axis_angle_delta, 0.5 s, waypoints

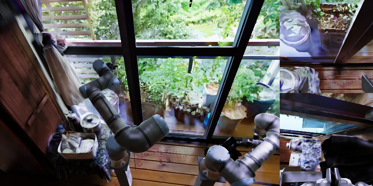R 377 -669 276, 17 95 -26, 8 -27 -96, 9. L 374 394 910, 46 -1 -89, 1 -100 2, 88. Camera -560 -2 1703, 73 16 -67, 15 -99 -7

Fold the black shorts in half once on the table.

right position: 0.0 -2.8 -2.6; rotation: 0.99 -0.10 0.01 1.4; gripper: 0.0
